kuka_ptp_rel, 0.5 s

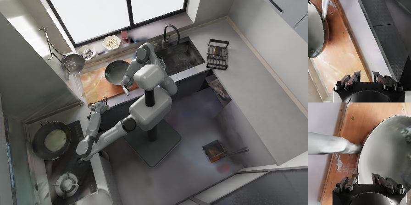R joints 64 85 -122 113 107 -38 22, 492 -121 141, 48 -19 -86, 87 -5 49, 33. L joints 124 9 -83 -131 18 9 51, 419 240 212, 48 -21 -85, -58 66 -49, 29. Camera -395 335 1776, 28 -27 -92, -69 -72 0

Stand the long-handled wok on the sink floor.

R: PTP_REL {A1 -7.76, A2 1.46, A3 -2.10, A4 -3.75, A5 -0.17, A6 2.85, A7 4.48}
R: GRIP(34.5)
L: PTP_REL {A1 0.00, A2 0.01, A3 0.00, A4 0.00, A5 0.00, A6 0.04, A7 -0.06}
L: GRIP(30.3)
